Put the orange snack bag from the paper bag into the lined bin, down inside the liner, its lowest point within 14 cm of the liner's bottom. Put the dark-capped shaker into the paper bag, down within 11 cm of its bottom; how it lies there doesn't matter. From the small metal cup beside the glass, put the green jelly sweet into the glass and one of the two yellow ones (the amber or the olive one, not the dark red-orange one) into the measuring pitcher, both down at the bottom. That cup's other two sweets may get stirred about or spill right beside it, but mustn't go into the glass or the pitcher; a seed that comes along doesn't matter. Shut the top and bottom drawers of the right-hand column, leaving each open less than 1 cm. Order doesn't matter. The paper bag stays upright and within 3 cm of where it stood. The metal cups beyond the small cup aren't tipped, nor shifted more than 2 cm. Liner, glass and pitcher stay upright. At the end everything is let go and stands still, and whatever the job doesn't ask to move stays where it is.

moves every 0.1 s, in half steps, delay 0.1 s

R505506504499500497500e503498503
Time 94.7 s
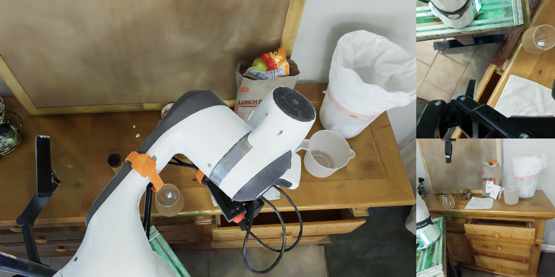C563 R506689309475597492450494586086e442632231

R519522519493502491500e514488515
R537544540485502482500e527478531
R548566563479500474500e544468549
R552580582480498466500e551466560
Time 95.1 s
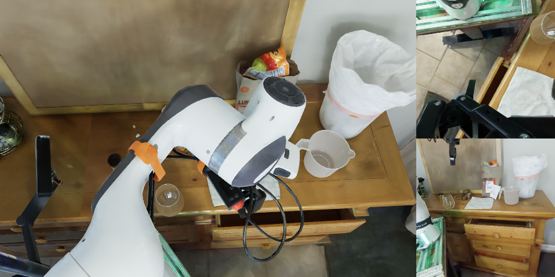C563 R511695315484598486450505587086e445629235

R544592600483492462500e557468568
R527604617490484463500e561472576
R502614630497478465500e565478582
R469618639506472470500e562486583
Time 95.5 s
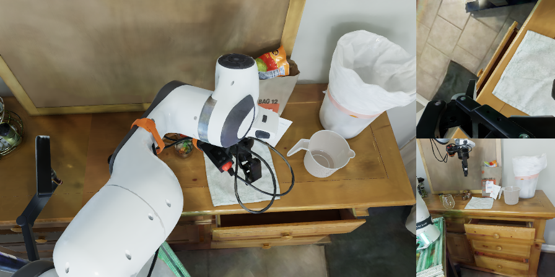C563 R517716337511596476447526581086e457623250

R431620639512470479500e560492584
R398616630517468489500e555500585
R374604613520468498500e550506576
R363588590520472505500e541510565
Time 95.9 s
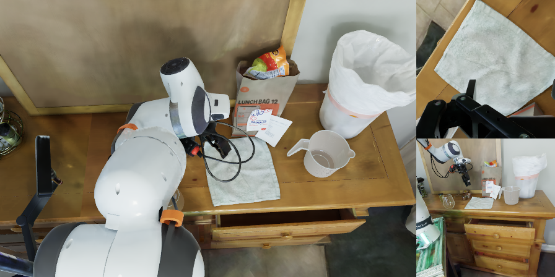C563 R500740365527596490432526569086e469622267

R370568565518478508500e532510553
R396548542514484509500e522510539
R440524521508490507500e512506521
R482506509e506502506
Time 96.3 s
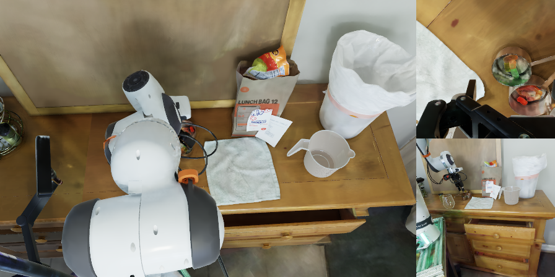C563 R474753377522598505421515560086e475623277

R501500503
hold
hold
hold
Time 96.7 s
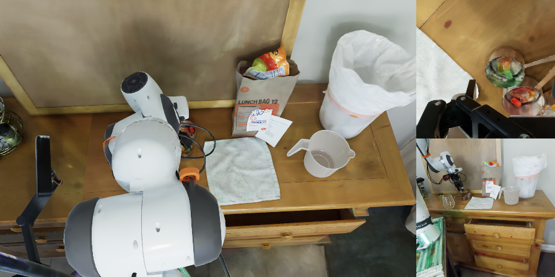C563 R473754378521598506421513559086e476623278

hold
R504510501500498500460
R506522502500496500460
R508530503500494500460
R507528505500494500460
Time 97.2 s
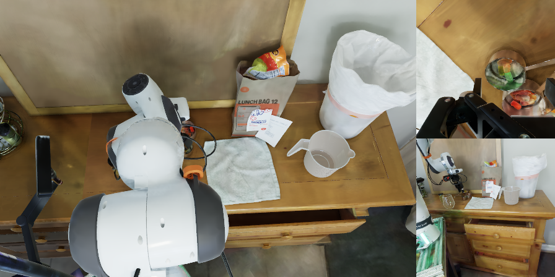C563 R474757378521598506419514557069e477624280

R507526505500496500460
R508526503502496501462
R508528503503496499471
R506526502501496498481
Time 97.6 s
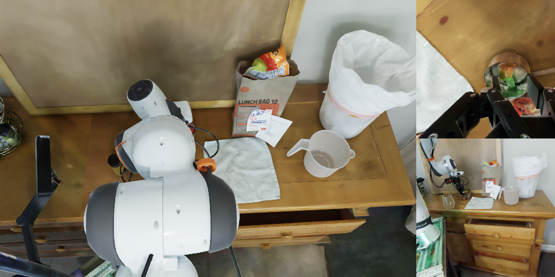C563 R475762378520598507417513554032e481626284

R501516503500498500490
R502512505
R505512504
R504518501
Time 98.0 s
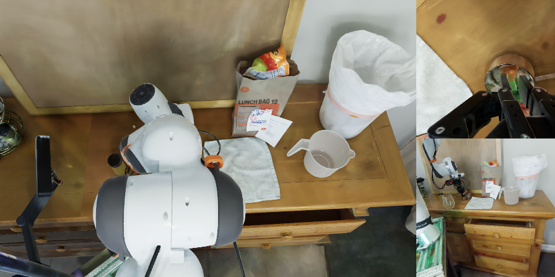C563 R476766378520598507416513553017e484627286

R503516503
R503514503
R503514503
R503512503
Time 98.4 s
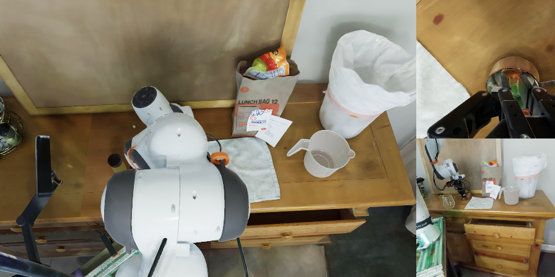C563 R477769378520598507416513553017e486628288

R501506503
hold
R499500502501500498482
R501500503501500498482
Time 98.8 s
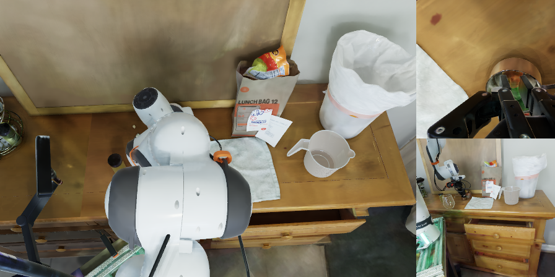C563 R477770379520598507416513553016e486629290

R502500501500500500485
R502500501500500500493
R500500500500500500494
R498500499500500500494
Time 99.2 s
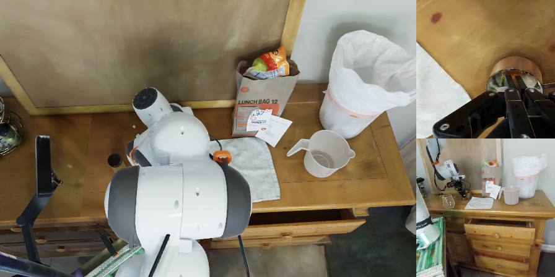C563 R477770379521598508416514553005e487629290

R500500500500500500495
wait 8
R501498498489510507495
R502498494478518514495
R504496495478514516495
R504498495483510513495
R506498489492506506495
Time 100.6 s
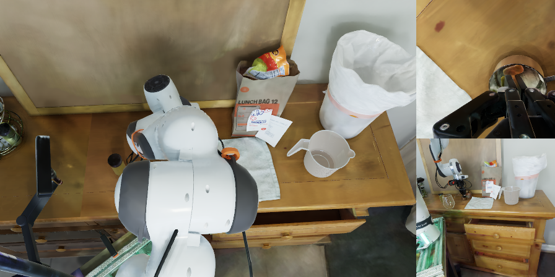C563 R478770378513599494421514560005e489630292

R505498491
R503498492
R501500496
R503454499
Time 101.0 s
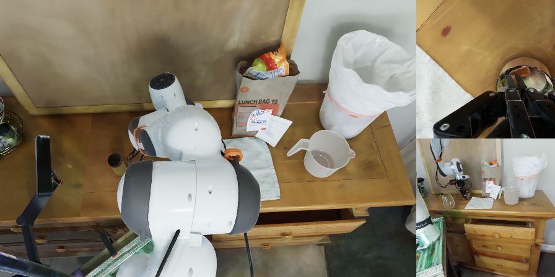C563 R479770376511599491422514561005e489630291

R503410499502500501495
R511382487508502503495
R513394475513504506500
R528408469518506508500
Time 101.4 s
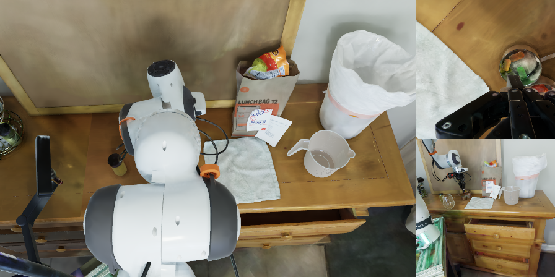C563 R480752376510599495423511563000e479624279

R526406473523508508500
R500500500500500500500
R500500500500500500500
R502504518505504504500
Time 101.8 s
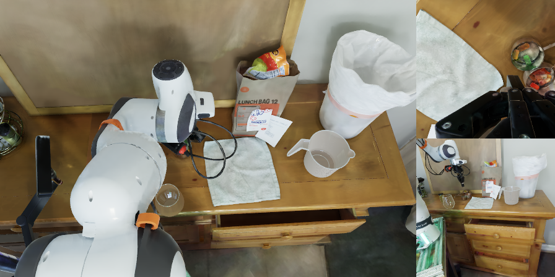C563 R483741372507600503425504565000e462622263

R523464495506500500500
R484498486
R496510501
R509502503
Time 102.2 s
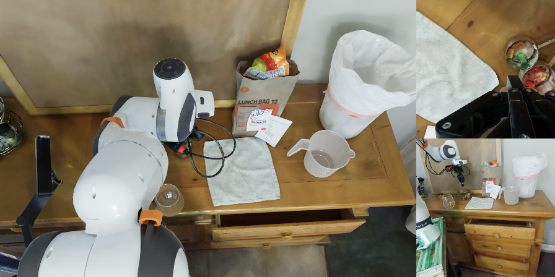C563 R484739373506600505425502566000e463622264

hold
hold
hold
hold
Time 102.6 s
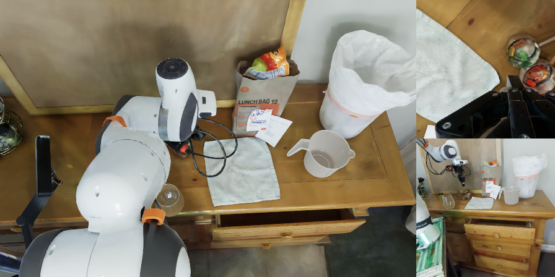C563 R484739373506600505425502566000e464622265

hold
R500508500500486500540
R497514503500470500540
R496518505501464503538
R497516503501464504529
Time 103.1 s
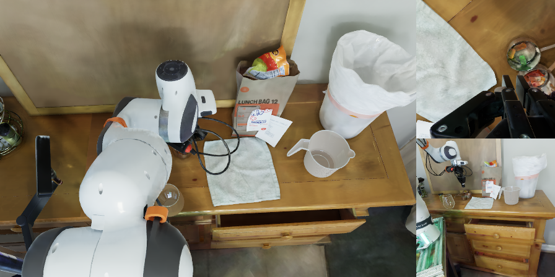C563 R484741374506600505416502554015e465622265

R499514504501464504520
R494514504501464503511
R494514504501464503500
R495514502499466502500
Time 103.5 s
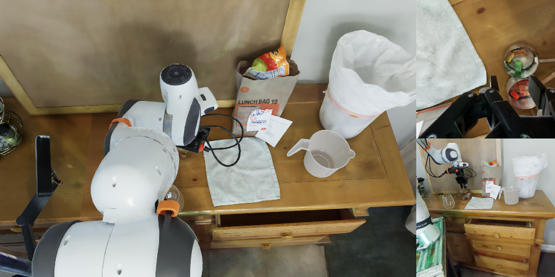C563 R483744374502600506404500530040e468622267

R499514504499466504500
R498514506501464504500
R498514506501464503500
R494514504501464503500
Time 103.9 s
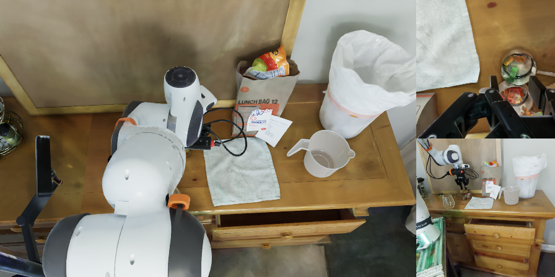C563 R483747375499600506400499503040e471622270

R494516504499464502500
R498516506499464504500
R498514506501464504500
R498512506501466503500
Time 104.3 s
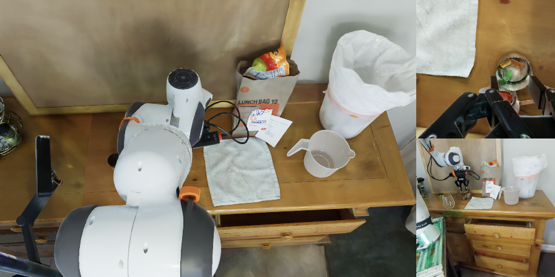C563 R482750375496600504403497476040e474622273

R495512502501466503500
R494516504499464502500
R498516506499464502500
R497514508501464504500
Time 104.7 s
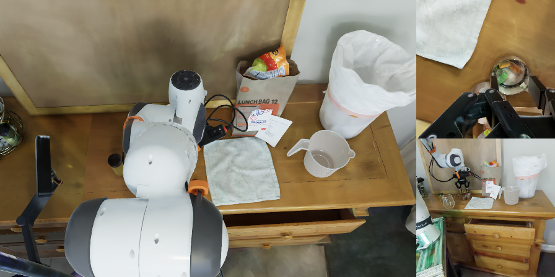C563 R481753376493600502413495451040e476623275

R499506504501480503500
R499506504501482503500
R495510502499472502500
R497510503499480502500
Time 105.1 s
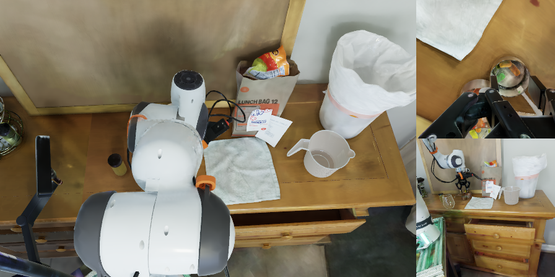C563 R480755376492600501424494435040e479624278

R499510504499480502500
R499508504500470500500
R497508503499478502500
R499504504499492502500
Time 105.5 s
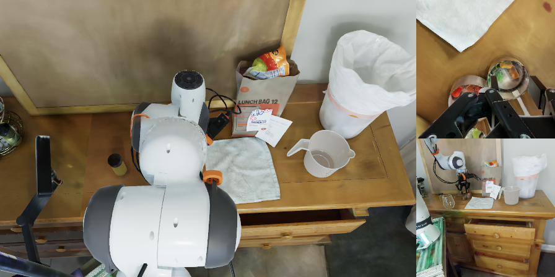C563 R480758377491600499437493423040e481624280

hold
hold
hold
R497510501498496499479
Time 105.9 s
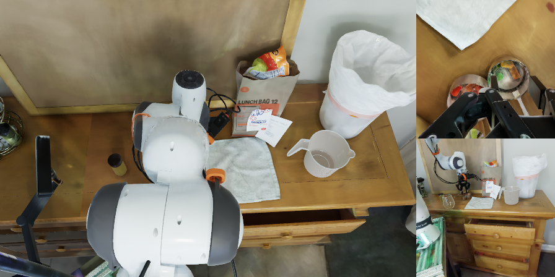C563 R480758377490600499438493422040e482625281

R495524502495492496479
R494532506495490496482
R495528507495494496492
R501514504
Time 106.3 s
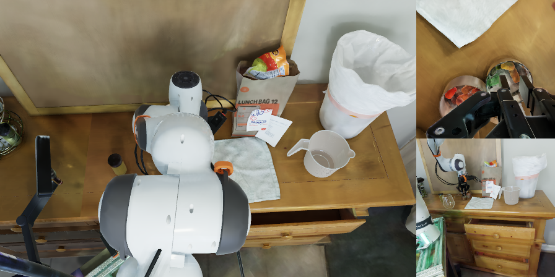C563 R478763377492600495443491418019e485627285

R500512500
R501512498
R500516500
R500516500
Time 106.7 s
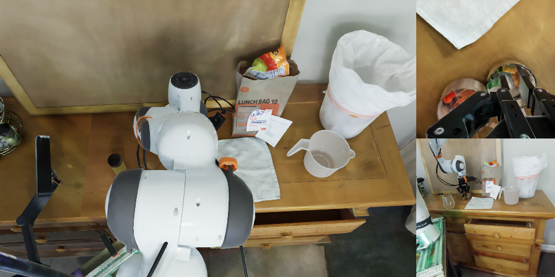C563 R478765377493600494443491418019e487628287

R500514500
R500516500
R500510500
R502504501
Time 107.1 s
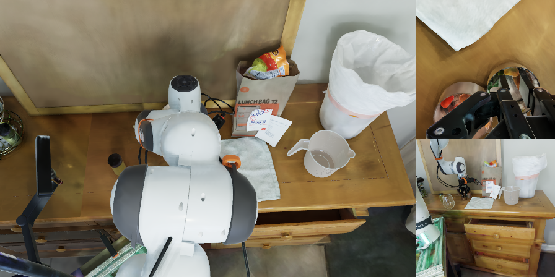C563 R478768377493600494443491418019e488629289

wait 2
R503502499
R505506498
R503510497
R503510499
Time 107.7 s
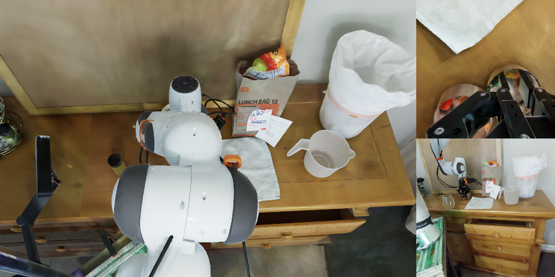C563 R479769377493600494443491418019e489629289

R500508500
hold
R500502500500498500495
R500502500500498500495
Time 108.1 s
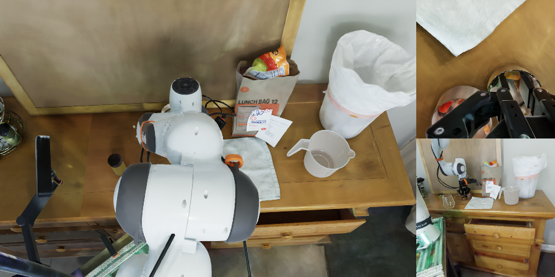C563 R479770377493600494443491418019e489629290

hold
hold
hold
hold
hold
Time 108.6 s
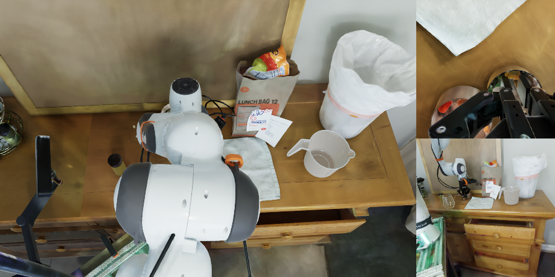C563 R479770377493600494444491418014e489629290

hold
hold
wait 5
R497494503
R494490504
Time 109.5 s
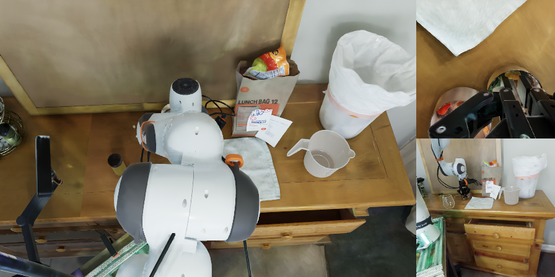C563 R479770377493600494444491418014e489629290

R489484507
R487480508
R489472507
R493468502
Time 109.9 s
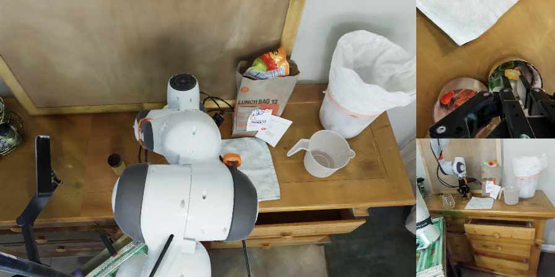C563 R477767379493600494444492418014e489629289

R496478499
R497492497
hold
hold
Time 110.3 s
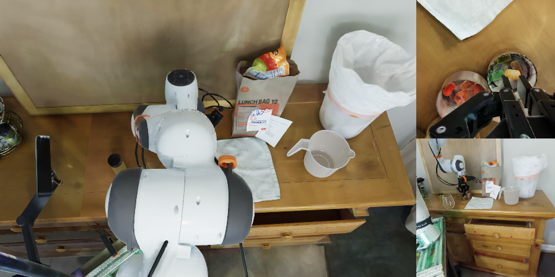C563 R477764379493600494444491418014e487628288

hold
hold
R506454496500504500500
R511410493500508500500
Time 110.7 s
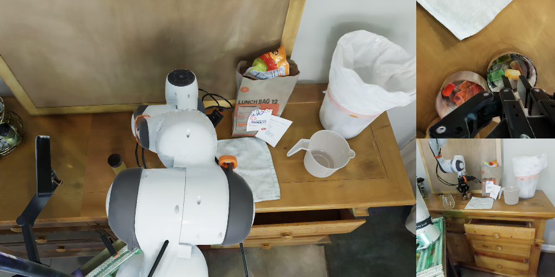C563 R477763379493600494443491418014e486627286

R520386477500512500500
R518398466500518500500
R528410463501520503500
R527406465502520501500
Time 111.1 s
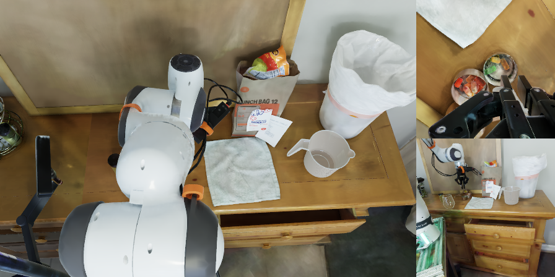C563 R481742375493600496434492425014e473622272

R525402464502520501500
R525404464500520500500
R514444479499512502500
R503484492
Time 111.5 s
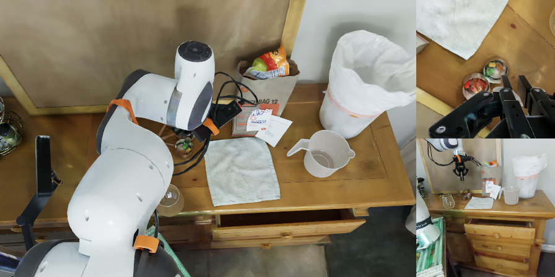C563 R487723368493600498424493435014e462622259

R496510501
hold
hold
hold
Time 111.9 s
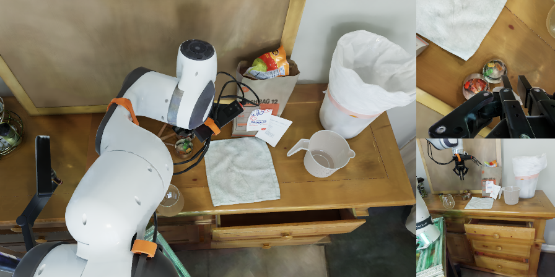C563 R487723368492600498424493435014e461622258

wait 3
R495528509502486501511
R490558516503472503511
R495554515501480503509
R497548516502480501500
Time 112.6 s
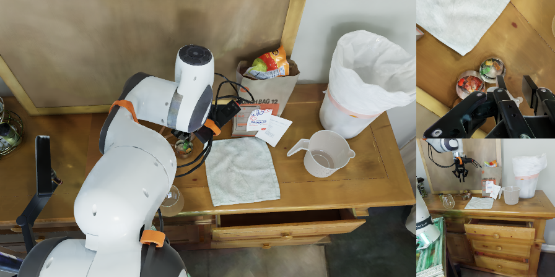C563 R485729370491600498432492427025e464621261

R492548518504470501500
R491546514502480501500
R499552515502480501500
R493552519504472501500
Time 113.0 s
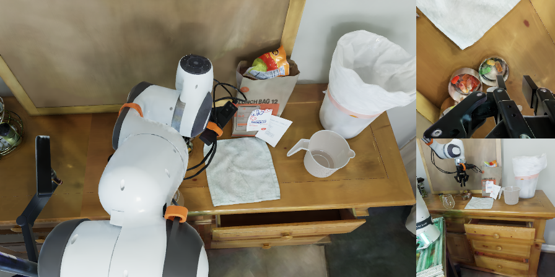C563 R484739372490599498445493417026e470621267

R490546516503480503500
R497546514502482501500
R498536512503478499500
R488546515502478501500
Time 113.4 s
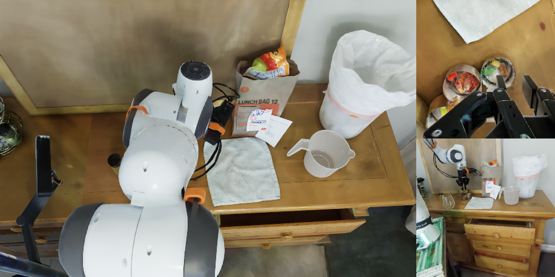C563 R482748375490599498460494409026e475622273

R496530511501488503500
R499520508502492501500
R499518508502490501500
R495526507502488501500
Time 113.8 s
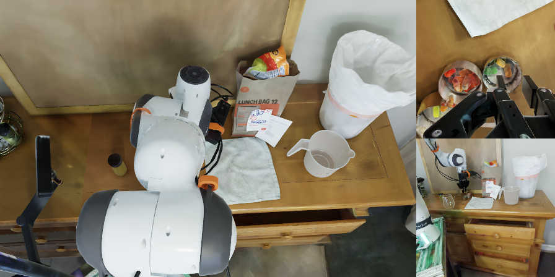C563 R481754376489599497469494405026e480624278

R497522508502490501500
R499514508502492501500
R497514508500492500500
R497516508500494500500
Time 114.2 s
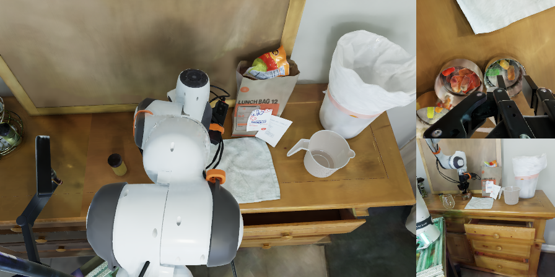C563 R480758377488599497475495403026e482625281

R497516508502494501500
R500510506
R501506503
hold
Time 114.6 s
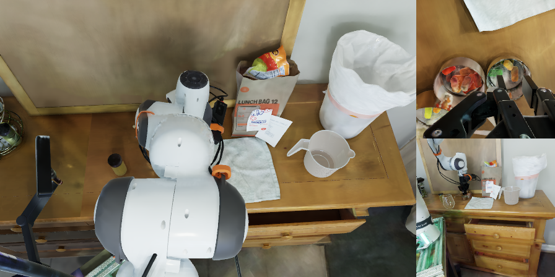C563 R480760378488599498478495403026e484626283

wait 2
R499514502492492497492
R497526501484486497492
R498524506485490499494
R502514507494496500500
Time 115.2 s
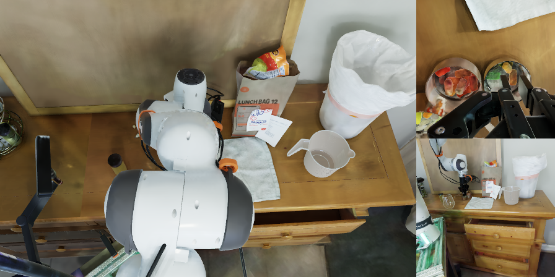C563 R479763378490599490484489402017e487628287

R501510498
R495514496498498499500
R500512500
R501510503
